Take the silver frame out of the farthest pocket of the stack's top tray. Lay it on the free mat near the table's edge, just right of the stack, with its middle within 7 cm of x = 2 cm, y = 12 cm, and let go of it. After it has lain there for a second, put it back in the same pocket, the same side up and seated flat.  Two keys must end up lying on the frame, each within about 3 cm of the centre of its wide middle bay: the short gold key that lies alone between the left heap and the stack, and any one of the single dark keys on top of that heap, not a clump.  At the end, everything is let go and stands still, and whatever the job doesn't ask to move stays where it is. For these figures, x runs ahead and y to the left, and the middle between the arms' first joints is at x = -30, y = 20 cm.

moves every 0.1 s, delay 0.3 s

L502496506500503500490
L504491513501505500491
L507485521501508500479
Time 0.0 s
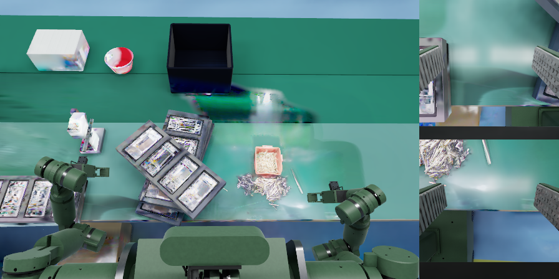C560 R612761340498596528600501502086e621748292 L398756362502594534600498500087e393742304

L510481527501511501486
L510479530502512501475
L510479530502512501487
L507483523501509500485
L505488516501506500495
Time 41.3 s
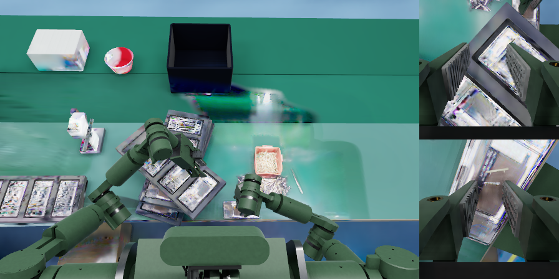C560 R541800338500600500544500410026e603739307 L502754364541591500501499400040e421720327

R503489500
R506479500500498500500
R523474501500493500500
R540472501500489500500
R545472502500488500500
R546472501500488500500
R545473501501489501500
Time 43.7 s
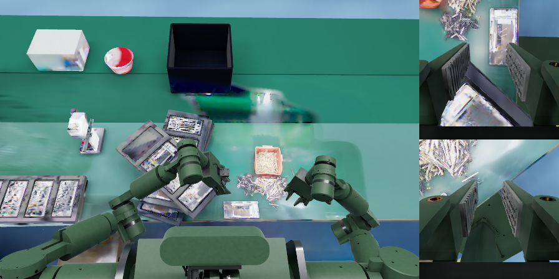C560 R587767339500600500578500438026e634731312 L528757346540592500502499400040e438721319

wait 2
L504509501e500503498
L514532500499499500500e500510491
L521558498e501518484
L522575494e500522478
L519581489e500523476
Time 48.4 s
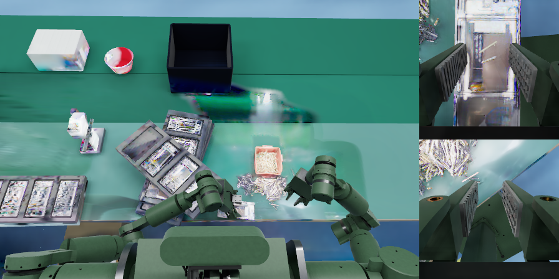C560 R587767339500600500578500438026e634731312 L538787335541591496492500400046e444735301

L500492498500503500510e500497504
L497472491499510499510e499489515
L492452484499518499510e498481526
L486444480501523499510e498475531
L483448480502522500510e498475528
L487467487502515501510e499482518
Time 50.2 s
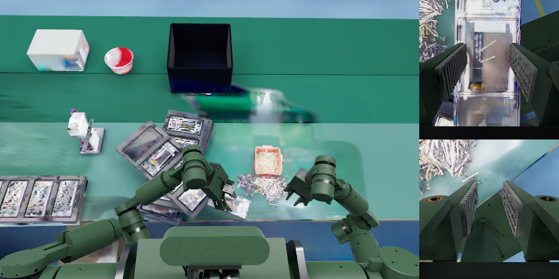C560 R587767339500600500578500438026e634731312 L527759337540591487467501405046e441724315

L429499581501469499510e483504504
L418502575500468499510e483504503
L410504566499468500510e484503503
L407506553498469500510e485502503
L409507539498471501510e487502502
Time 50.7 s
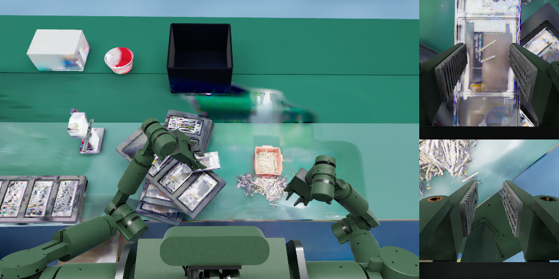C560 R587767339500600500578500438026e634731312 L496758379543589512521503402046e433726317

L418508527498475501510e489502501
L433508516498480500510e491501501
L448506509498484500510e493501501
L471503504499491500510e496500501
L490501501499497500510e499499501
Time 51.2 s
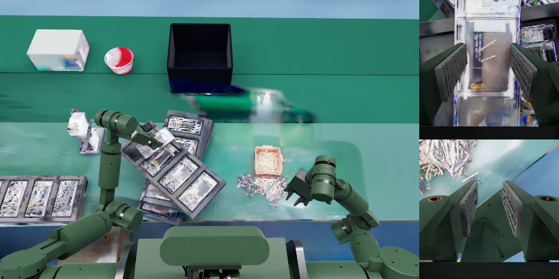C560 R587767339500600500578500438026e634731312 L449762402531591529567501426046e426728318

L498500500500500500510
L500500500500500500510
L500500500500500500510
L500500500500500500510
L500500500500500500510
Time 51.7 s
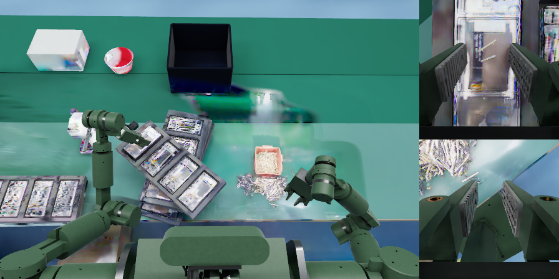C560 R587767339500600500578500438026e634731312 L438763403527591531576500434046e424728318

L500503500500500500510
L500507500500500500510
L500508500500500500510
L500507500500500501510
L500505500500500501510
L500504500500500500510
L500502500500500500510
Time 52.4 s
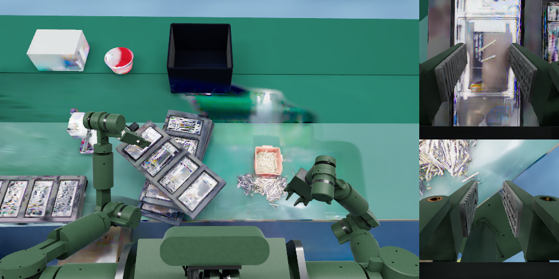C560 R587767339500600500578500438026e634731312 L438766404527591531576500435046e424729317

L500502500500500500510
L500501500500500500493
L500500500500501500493
L500500500500500500494
hold
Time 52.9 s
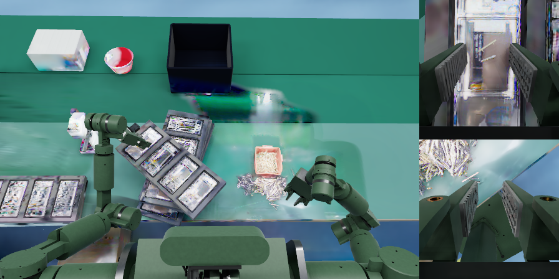C560 R587767339500600500578500438026e634731312 L438767404527591531576500435046e424730316

hold
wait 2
L500488499
L499477499
L490465493
L480458485
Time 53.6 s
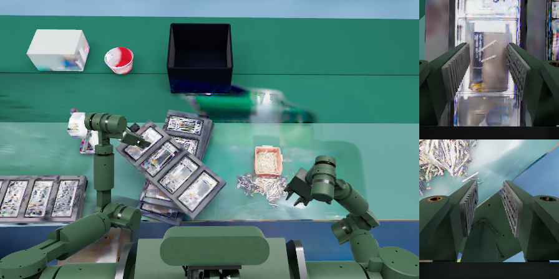C560 R587767339500600500578500438026e634731312 L438766403526591531576500435040e424729317

L474459481
L471460478
L478470483
L484478488
L492489495
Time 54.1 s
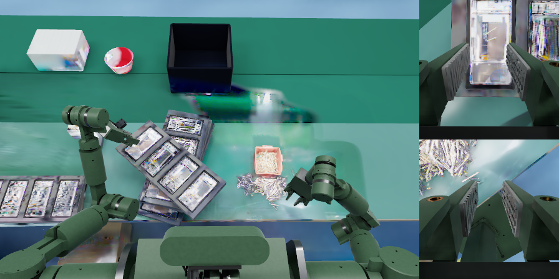C560 R587767339500600500578500438026e634731312 L429747395526592530576500435040e423723322

L498497500
hold
hold
hold
hold
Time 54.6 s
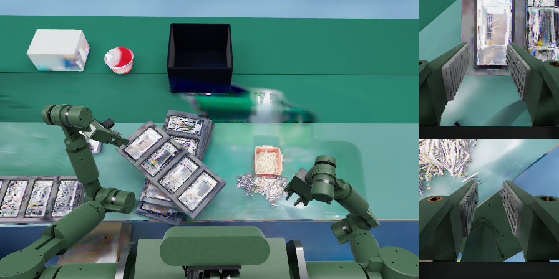C560 R587767339500600500578500438026e634731312 L423740391526591531576500435040e420720325

hold
hold
hold
hold
hold
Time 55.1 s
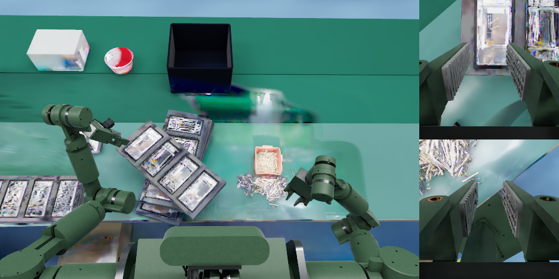C560 R587767339500600500578500438026e634731312 L423740391526591531576500435040e420720325

hold
hold
hold
hold
hold
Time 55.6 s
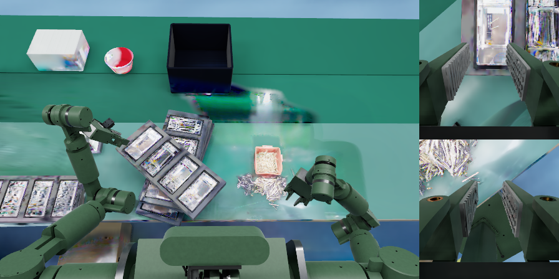C560 R587767339500600500578500438026e634731312 L423740391526591531576500435040e420720325

done
